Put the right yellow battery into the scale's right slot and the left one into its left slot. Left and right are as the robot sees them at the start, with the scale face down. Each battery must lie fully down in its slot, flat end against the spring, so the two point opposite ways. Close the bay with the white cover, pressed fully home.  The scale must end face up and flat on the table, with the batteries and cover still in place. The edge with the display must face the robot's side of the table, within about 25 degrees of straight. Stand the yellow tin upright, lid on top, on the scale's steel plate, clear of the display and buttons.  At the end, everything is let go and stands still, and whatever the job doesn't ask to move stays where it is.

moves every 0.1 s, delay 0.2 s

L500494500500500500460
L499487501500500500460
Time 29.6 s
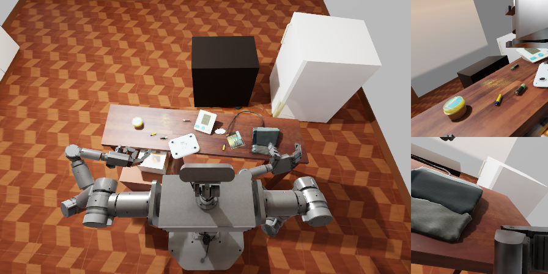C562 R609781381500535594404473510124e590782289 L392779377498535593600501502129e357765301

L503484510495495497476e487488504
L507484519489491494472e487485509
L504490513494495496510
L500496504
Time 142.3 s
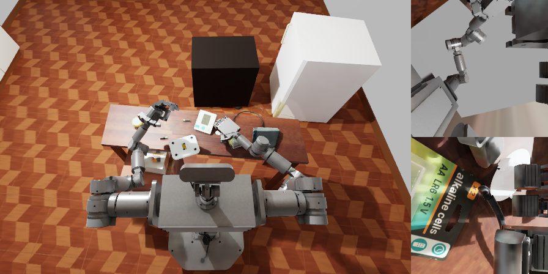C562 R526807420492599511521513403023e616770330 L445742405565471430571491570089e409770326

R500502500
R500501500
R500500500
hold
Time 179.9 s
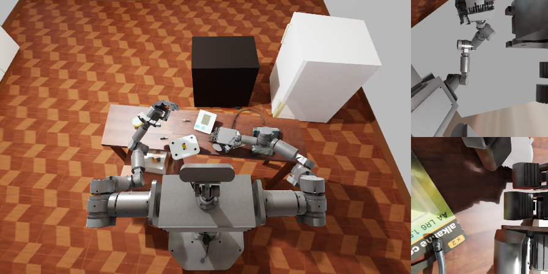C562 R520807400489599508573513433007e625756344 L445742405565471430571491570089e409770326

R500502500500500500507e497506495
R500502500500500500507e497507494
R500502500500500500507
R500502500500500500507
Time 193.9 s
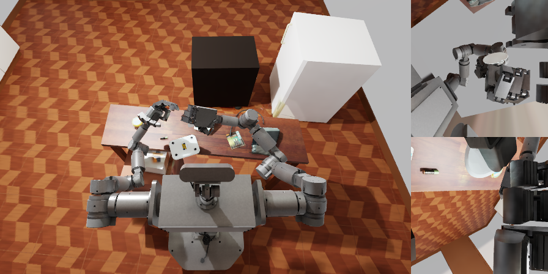C562 R479737405447570548569568475000e589750351 L445742405565471430571491570089e409770326

R502489495502497501500e501494504
R501496499e500498501
hold
hold
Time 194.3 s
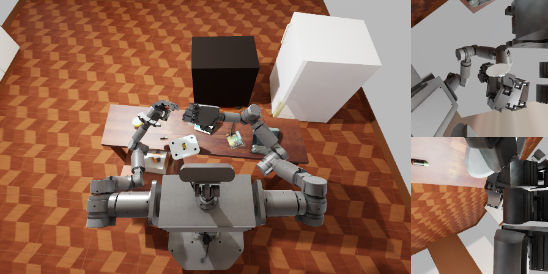C562 R480732403444567548569570481000e590747353 L445742405565471430571491570089e409770326

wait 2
L518503504e510497502
L562505510498501498500e534489506
L596501508497503498500e551482506
L582495500498503499500e542484503
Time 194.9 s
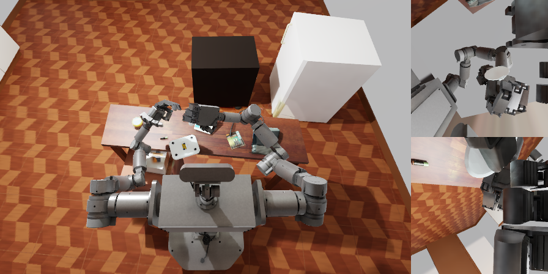C562 R480732403444567548569570482000e590747353 L457744408565470430571491570089e414768327

L535495498e519493500
L505499500
hold
hold
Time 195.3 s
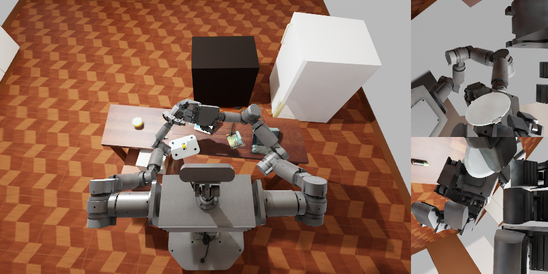C562 R480732403444567548569570482000e590747353 L478742408563468429573491568089e426763329

hold
L502500498e501501497
L505499493501499501500e505505489
L508498487503497503500e508509481
L509496484503496503500e509511476
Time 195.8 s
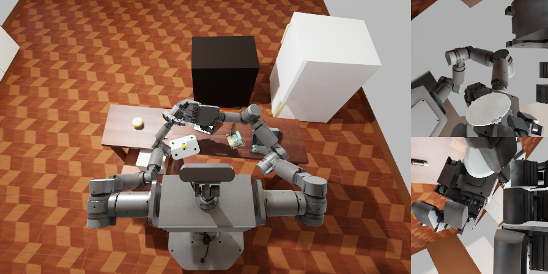C562 R480732403444567548569570482000e590747353 L479742407563469429572491568089e426764327

L508495485502497502500e509509478
L505497490501498502500e506505486
L502500497e502502494
L500501500
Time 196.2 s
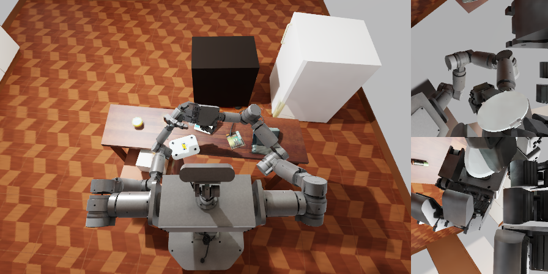C562 R480732403444567548569570482000e590747353 L482740401568475431569491572089e430768319

hold
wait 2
L500499499500500500488
L501499499500500500488
L501500499500500500486
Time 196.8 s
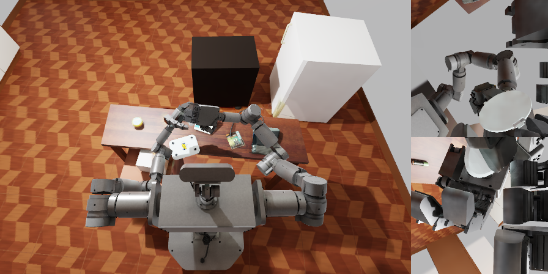C562 R480732403444567548569570482000e590747353 L482740401568475431569491572075e430768318

L500500499500500500483
L500500500500500500506
hold
hold
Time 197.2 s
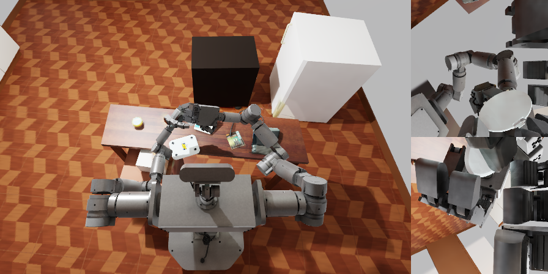C562 R480733403444568548569570482000e590747353 L482740401568475431569491572060e430768318

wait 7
R500499499
hold
R501499499500500500514
R501498499500500500510
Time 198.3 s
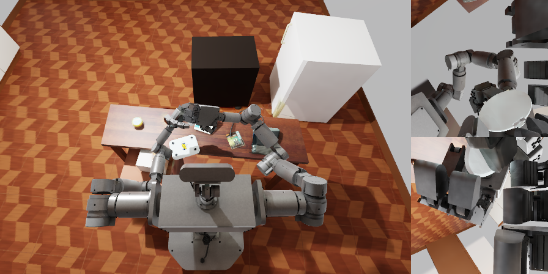C562 R480732403443567548569570482000e590747353 L482740401568474431569491572060e430768318

R501497499
R501497498
R501496497500500500506
R502495496500500500506
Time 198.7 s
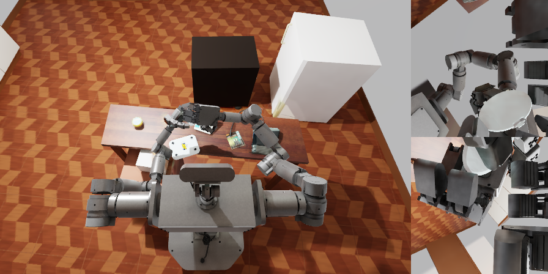C562 R480731402443567548568571482010e591747353 L482740401568475431569491572060e430768318

R503492494
R504488492
R507483489
R509480487
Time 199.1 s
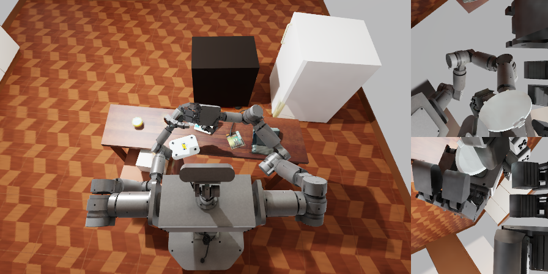C562 R481728400443567548568571482014e593747353 L482740401568475431569491572060e430768318

R505488493
R501497499
hold
hold
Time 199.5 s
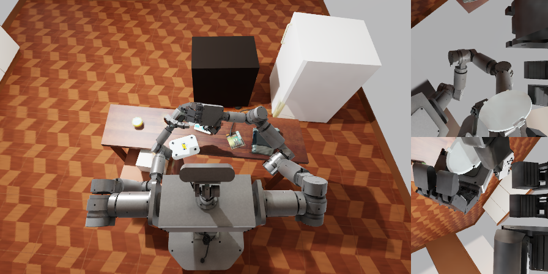C562 R484722397443567548568571482014e597747354 L482740401568475431569491572060e430768318

Re500500500
R499497502500501501500e499501500
R499493505500503503500e499501499
R498490507500505504500e499502499
R498487510499506504500e498503498
R499485513499508505500e497503498
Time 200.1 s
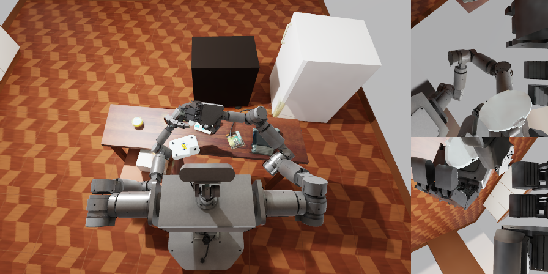C562 R483720399443565550565573479014e597748354 L482740401568475431569491572060e430768318

R500483515499510507500e497505497
R502481516498511508500e496505496
R504481518498511508500e496505497
R507481520497513508500e495504497
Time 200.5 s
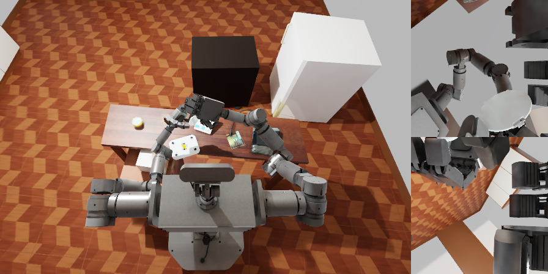C562 R483713405445561556556577470014e596749353 L482740401568475431569491572060e430768318

R509481520495514508500e495505496
R512482521495515508500e494505496
R516485523495516508500e494506495
R519488522494516508500e494506495
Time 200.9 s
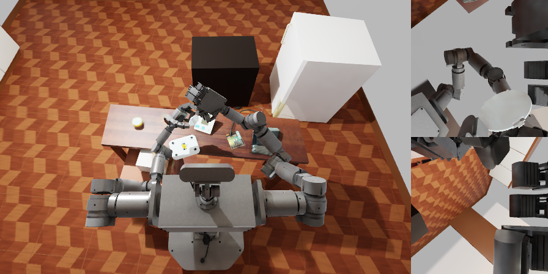C562 R486705414450558564538581456014e594751351 L482740401568475431569491572060e430768318

R523492521492516508500e494506495
R526496520491516507500e495506495
R528501519490517506500e494506495
R529507516487516507500e493506494
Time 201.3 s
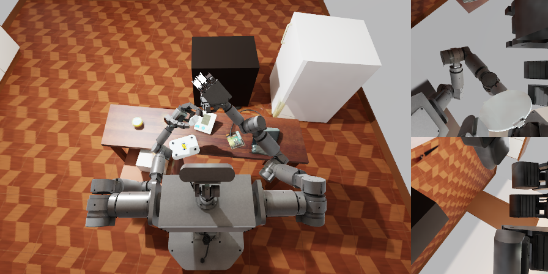C562 R497700425463561570513578439014e591754348 L482740401568475431569491572060e430768318

R532512514487517505500e493506494
R532517510486516504500e493506493
R532522506485515504500e493506493
R532527502484514503500e494506493
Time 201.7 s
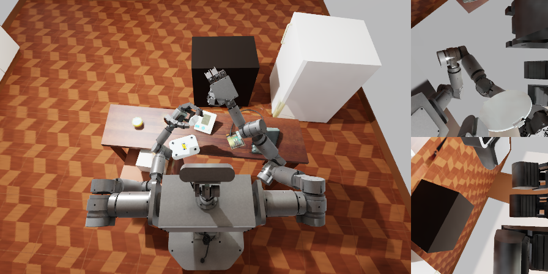C562 R509704431474570566493567426014e589757346 L482740401568475431569491572060e430768318

R530530498484513502500e494506493
R528533493483512501500e494505493
R527536489482511501500e494505493
R525538485482509501500e494505493
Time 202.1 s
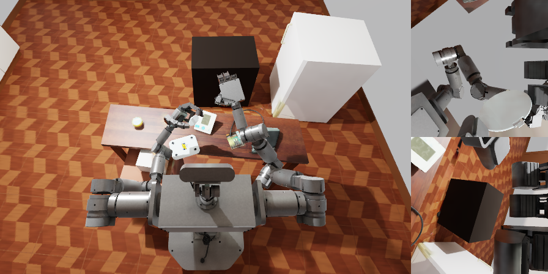C562 R523716432485584552474547416014e586759343 L482740401568475431569491572060e430768318

R523538481481508499500e494505493
R520538477481507499500e493504494
R517537474482506499500e495504493
R516535472483504498500e495504494
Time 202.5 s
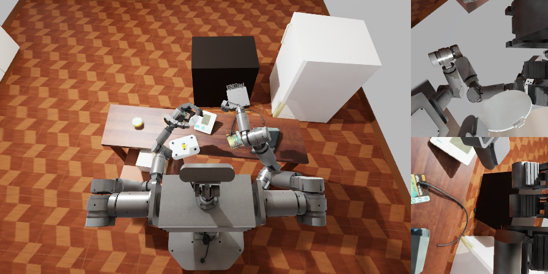C562 R535734424492597525461520410014e583761340 L482740401568475431569491572060e430768318

R514532471484503499500e496504494
R511530470484503499500e495503495
R510527471485502498500e495502495
R509523472487501498500e496503495
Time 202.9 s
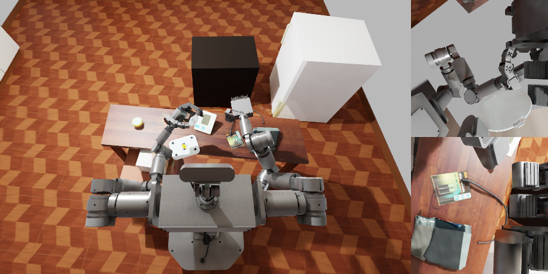C562 R542749412497600500456499410014e581763337 L482740401568475431569491572060e430768318

R507520474488501499500e497502496
R505517476490500499500e497502497
R505514479491500499500e498502497
R504511484493500500500e498501498
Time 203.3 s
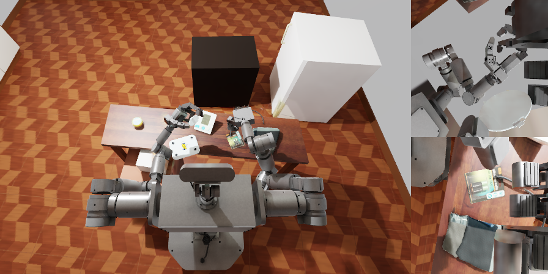C562 R545758400500598482455484412014e579764336 L482740401568475431569491572060e430768318

R502507489495500500500e499501498
R501504493e499500499
R500501497e500500499
hold
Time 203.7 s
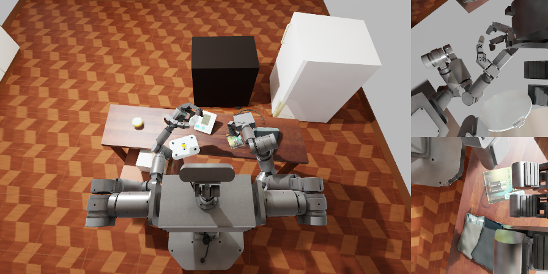C562 R546761395500597475455477414014e579764335 L482740401568475431569491572060e430768318

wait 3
L501501500e500500500
L504504502500499502500e500500500
L508507505500497505500e500501498
L512510508500495507500e499501497
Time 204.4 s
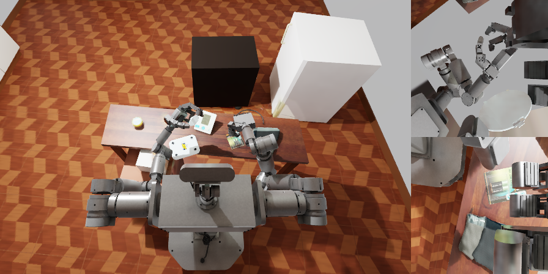C562 R546761395500597475455477414015e579764335 L483741401569475432569492572060e430768317

L515514510500494510500e499502497
L518518511500494512500e499502496
L519521511500493514500e498502496
L519524512500491516500e498503494
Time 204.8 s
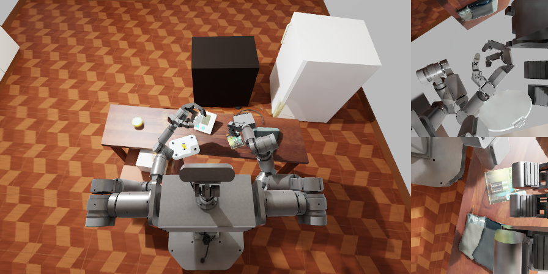C562 R546761395500597475455477414015e579764335 L489746405576484437564500577060e430769316

L519528513501490517500e498503494
L518531512502491519500e497503495
L515532511502491521500e497503494
L511533510502490522500e497503492
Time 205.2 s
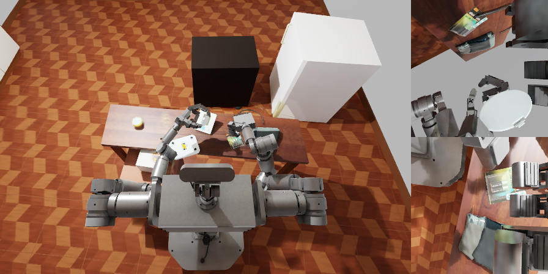C562 R546761395500597475455477414015e579764335 L497757411586506449550514585060e429770314

L508534508503489522500e496504492
L504534507503489523500e496504492
L500532505502490524500e496503492
L495530503503490525500e495503492
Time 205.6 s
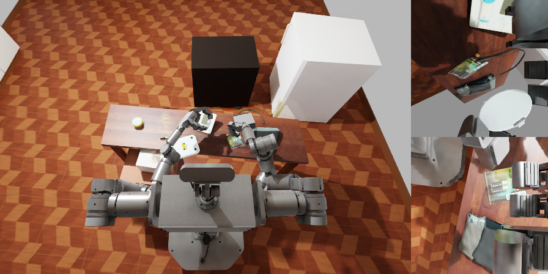C562 R546761395500597475455477414015e579764335 L501773416584542466526525593060e428771310

L490528500504490525500e494504492
L485525497504490524500e494504491
L481522495503490524500e495503492
L479518492502490524500e498502491
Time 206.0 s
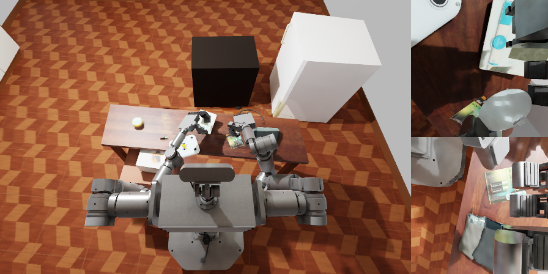C562 R546761395500597475455477414015e579764335 L497785416566573481500525597060e425773307

L478514489502491521500e496503492
L475511487502492521500e494503492
L473509484501492520500e495503493
L473506482501492519500e495502493
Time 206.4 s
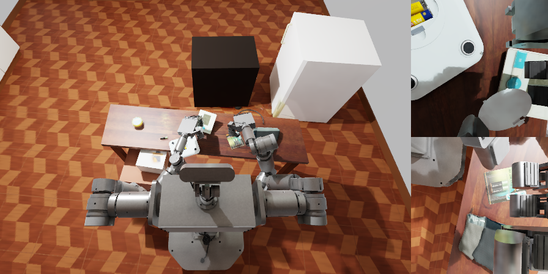C562 R546761395500597475455477414015e579764335 L488791412542590491481519596060e424774304

L473504481500492518500e495502494
L474502481499493516500e495502495
L476501481499494514500e495502495
L479500481499495512500e495502495
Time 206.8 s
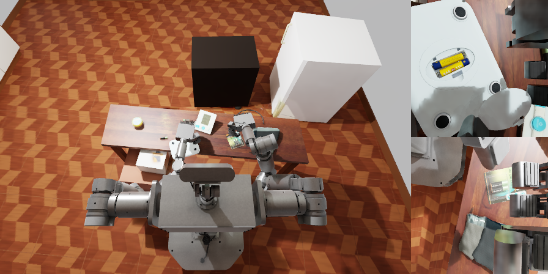C562 R546761395500597475455477414015e579764335 L475793404512599495464510593060e421775301

L480500482499495511500e495502496
L483500485499496509500e496501496
L487500488499497507500e497501497
L491500491500498505500e498501498
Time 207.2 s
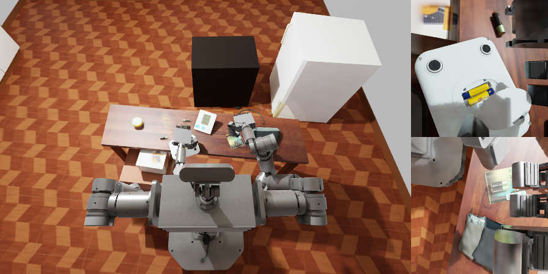C562 R546761395500597475455477414015e579764335 L467793397498600493456505590060e420776299

L495500495e498501498
L498500498e499500500
hold
hold
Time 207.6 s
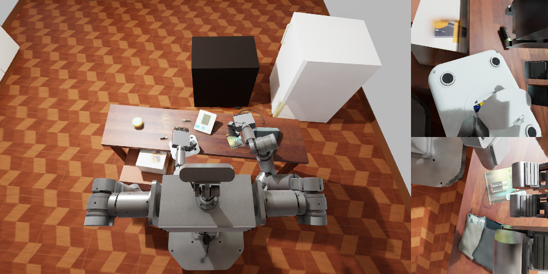C562 R546761395500597475455477414015e579764335 L464793393492599493454502589060e419776298

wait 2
L500507500e499500500
L500519501e497501500
L500520501e496501500
L499509501e499500501
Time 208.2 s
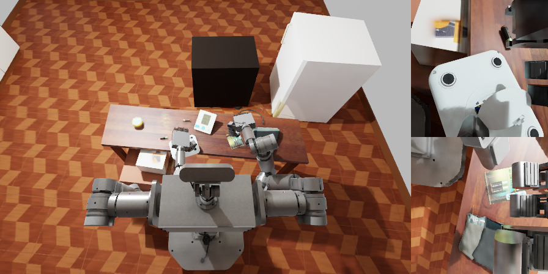C562 R546761395500597475455477414015e579764335 L464797394492599493454503589060e418776298

hold
hold
hold
hold
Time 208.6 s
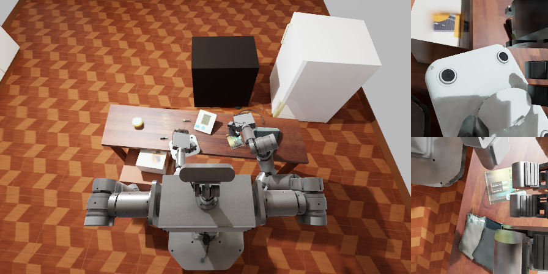C562 R546761395500597475455477414015e579764335 L463800394491599493454502589060e417776298

L501501500
L501502500
L501502500
L501502500
L501502500
L501503500
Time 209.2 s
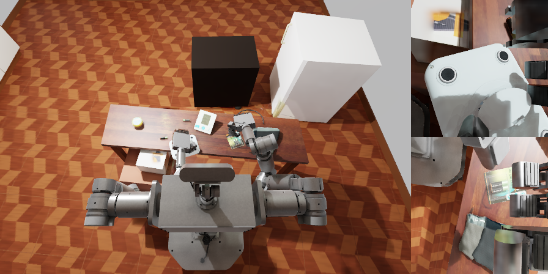C562 R546761395500597475455477414015e579764335 L463800394491599493454502589060e417776298

hold
hold
L500502500
L500502500
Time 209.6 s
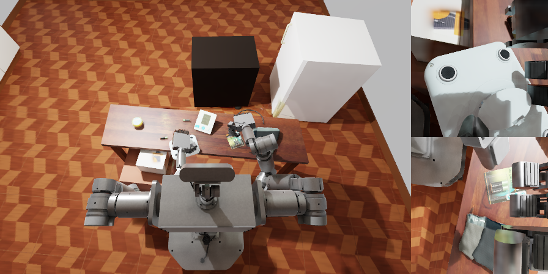C562 R546761395500597475455477414015e579764335 L464801394491599493454502588060e417776298

L500502500
L500503500
hold
L500501500
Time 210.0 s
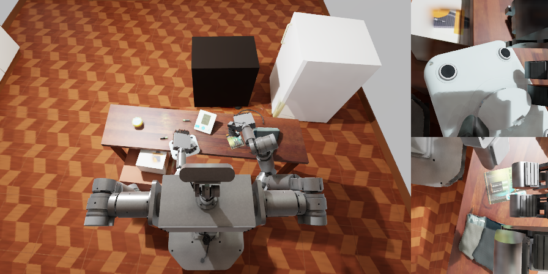C562 R546761395500597475455477414015e579764335 L464802394492599493454502589060e417776298

L500502500
hold
hold
hold
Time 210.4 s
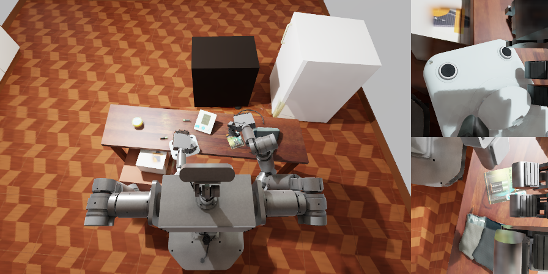C562 R546761395500597475455477414015e579764335 L464802394492599493454502589060e417776298

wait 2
L500500500499500500521
L500499500499500500521
L501497500500500500516
L500496500500500500510
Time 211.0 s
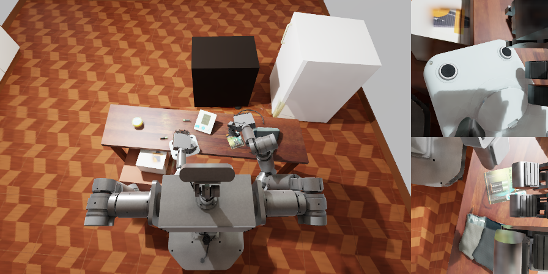C562 R546761395500597475455477414015e579764335 L464802394491599492454503589070e417776298

L500492500500500500513
L500490500500500500511
L500487500500500500505
L500485500
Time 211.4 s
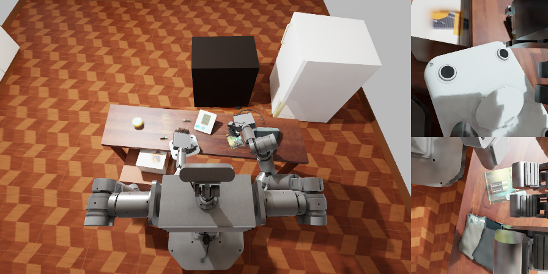C562 R546761395500597475455477414015e579764335 L464799394491599493454502589090e418776298

L501492500
hold
hold
hold
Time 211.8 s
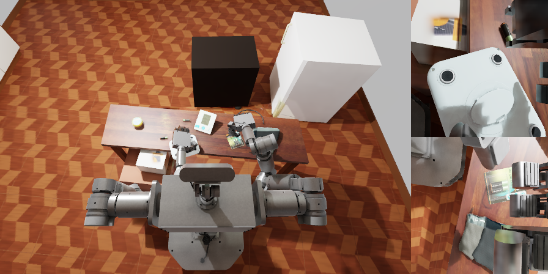C562 R546761395500597475455477414015e579764335 L464795394491599493454502589090e419776298

hold
L500494500
L500488500
L499485496495503504500
L498485493489507509500
L502492496493504504500
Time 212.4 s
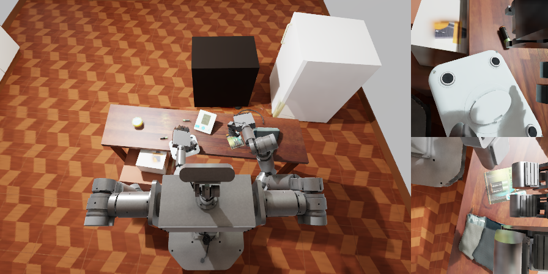C562 R546761395500597475455477414015e579764335 L463791393486598489456504590090e421775299

L503498499
hold
hold
L499500500499500501500e500500501
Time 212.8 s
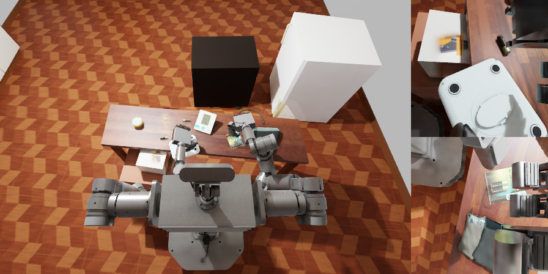C562 R546761395500597475455477414015e579764335 L464789392482597484459507591090e424774300

L497501499496501504500e502498505
L495502498493502506500e505496510
L495502496489504509500e508494514
L496501494487506511500e511491517
L500499492487508510500e511490518
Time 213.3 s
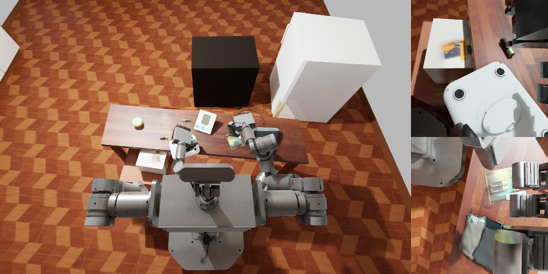C562 R546761395500597475455477414015e579764335 L462790391474594477460512591090e425773303

L502497491487510510500e511490517
L503496492488511510500e510490515
L504497494491509507500e508492511
L503497496495506504500e504495506
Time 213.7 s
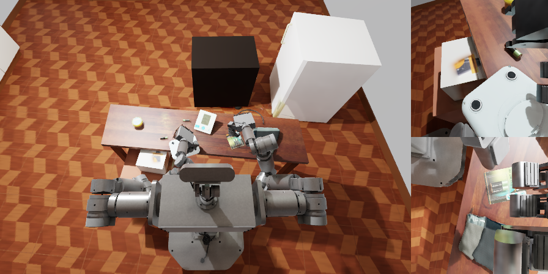C562 R546761395500597475455477414015e579764335 L461789387453580463471525592091e430769310

L501498498498503502500e501498503
hold
hold
hold
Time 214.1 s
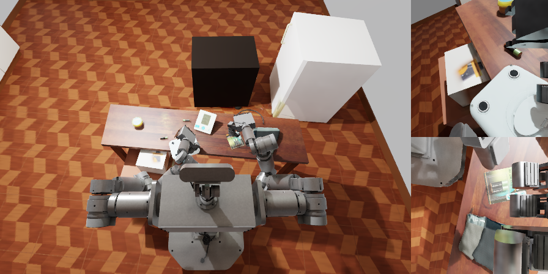C562 R546761395500597475455477414015e579764335 L462789386448577462474529592091e431767312

hold
L501502496
L502504492
L502504491
L501502495
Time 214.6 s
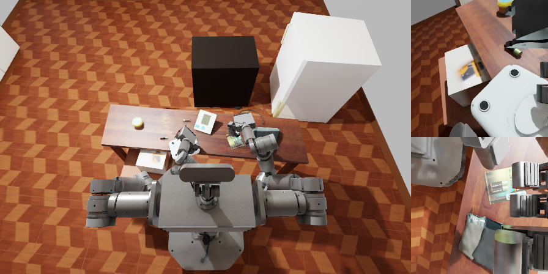C562 R546761395500597475455477414015e579764335 L462789385448576462475528593091e431768312

L501503497
L501505496
L501505495
L501505496
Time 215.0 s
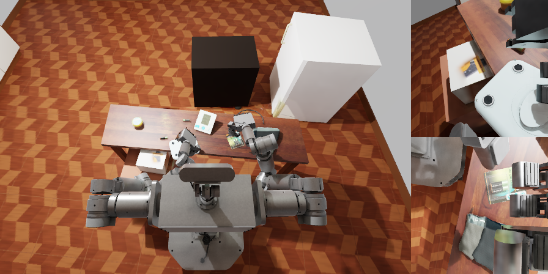C562 R546761395500597475455477414015e579764335 L463791383448576462475529592091e431769310

L501505498
L500503498
L500503499
L500504500
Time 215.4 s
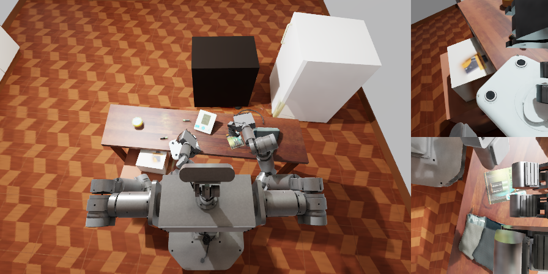C562 R546761395500597475455477414015e579764335 L463792381448576462475529592091e430769309

L500503500
L500503500
L500503500
L500503500
